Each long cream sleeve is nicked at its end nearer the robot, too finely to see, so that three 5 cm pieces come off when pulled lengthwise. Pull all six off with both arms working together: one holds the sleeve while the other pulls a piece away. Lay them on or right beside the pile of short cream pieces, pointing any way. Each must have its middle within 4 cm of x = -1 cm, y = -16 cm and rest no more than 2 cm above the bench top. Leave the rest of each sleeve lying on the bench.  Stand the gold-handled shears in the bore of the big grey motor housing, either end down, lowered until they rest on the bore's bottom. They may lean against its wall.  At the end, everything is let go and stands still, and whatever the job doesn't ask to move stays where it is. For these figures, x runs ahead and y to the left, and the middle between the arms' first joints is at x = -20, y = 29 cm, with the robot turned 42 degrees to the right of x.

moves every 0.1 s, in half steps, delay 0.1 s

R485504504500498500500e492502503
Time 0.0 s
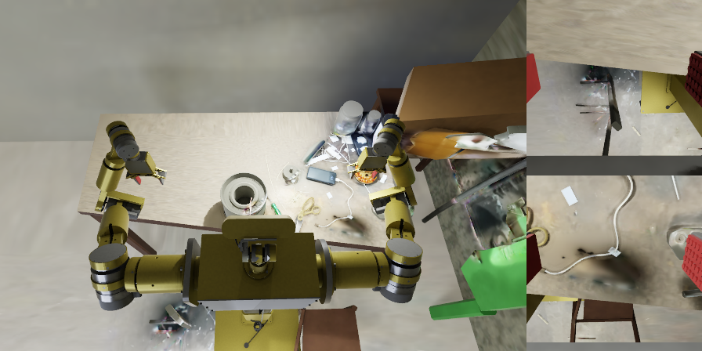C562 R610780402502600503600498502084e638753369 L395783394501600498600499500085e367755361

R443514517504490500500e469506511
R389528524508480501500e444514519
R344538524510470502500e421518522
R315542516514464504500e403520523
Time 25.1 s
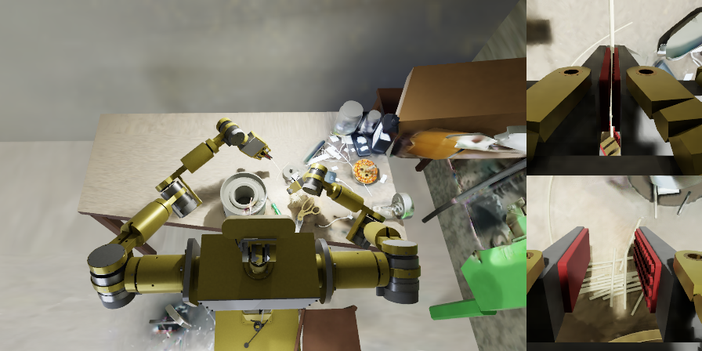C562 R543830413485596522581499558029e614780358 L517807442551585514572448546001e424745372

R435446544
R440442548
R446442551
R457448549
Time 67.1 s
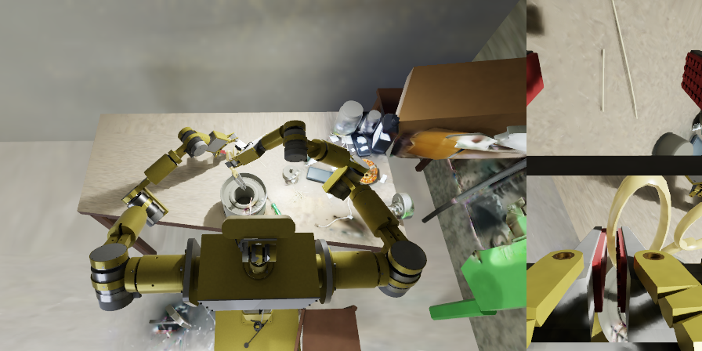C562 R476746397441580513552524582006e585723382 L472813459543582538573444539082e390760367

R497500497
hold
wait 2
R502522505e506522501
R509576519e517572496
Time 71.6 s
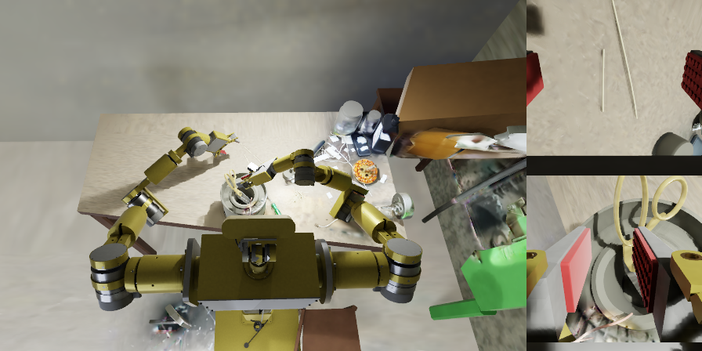C562 R487775393440579512548523585037e595756375 L472813459543582538573444539082e390760367

R529462497502500501537
R516480498500500500525
R504494500500500500514
hold
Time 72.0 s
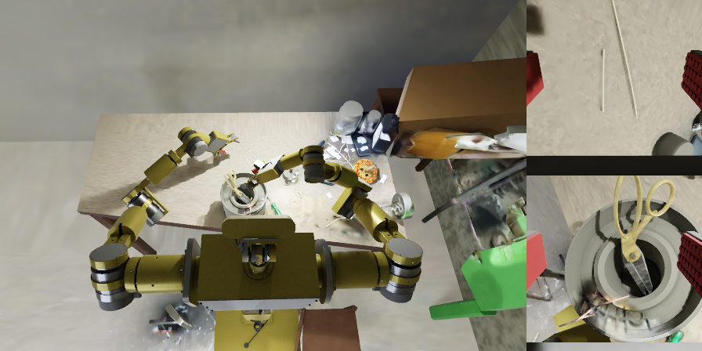C562 R491769392440579513548523585081e597753377 L472813459543582538573444539082e390760367

hold
hold
hold
hold
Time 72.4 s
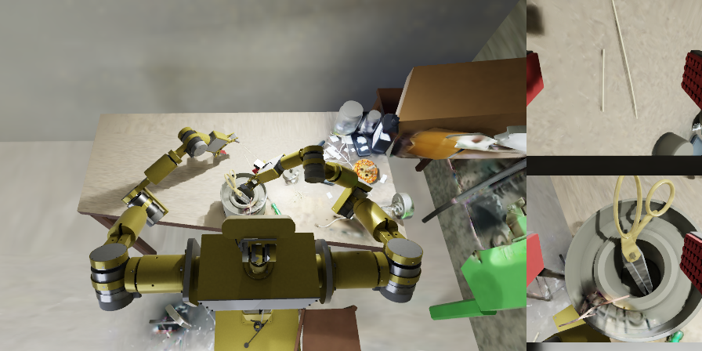C562 R491769392440579513548523585082e597753377 L472813459543582538573444539082e390760367

hold
hold
hold
hold
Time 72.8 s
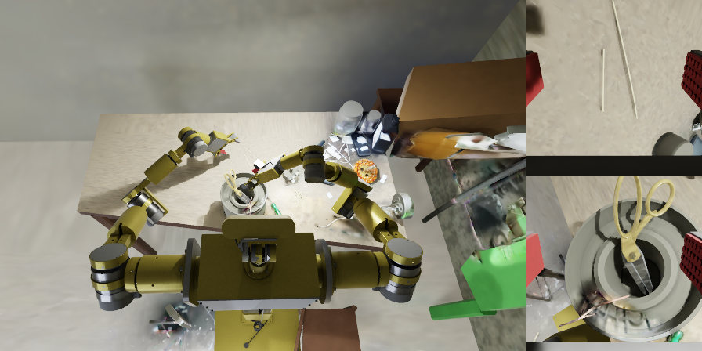C562 R491769392440579513548523585082e597753377 L472813459543582538573444539082e390760367

hold
hold
hold
hold
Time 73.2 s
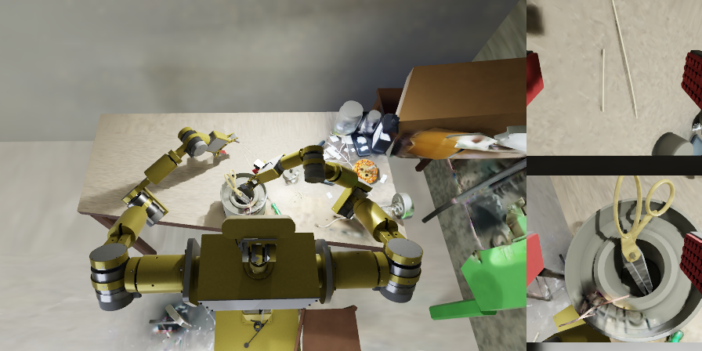C562 R491769392440579513548523585082e597753377 L472813459543582538573444539082e390760367

done
